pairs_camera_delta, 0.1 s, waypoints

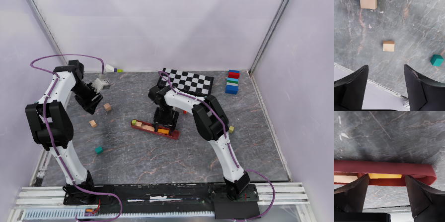R -15 99 1011, 0 57 82, 97 20 -13, 66. L -369 -15 956, 18 41 89, 65 63 -42, 59. Camera 906, 0 -57 -82

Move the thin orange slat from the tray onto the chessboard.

R: position x=-1 y=-2 z=-1 rotation rx=+0.2 ry=-0.4 rz=+0.3 grip=-20 | L: position x=+0 y=-1 z=+0 rotation rx=+0.0 ry=+0.4 rz=+0.5 grip=+1
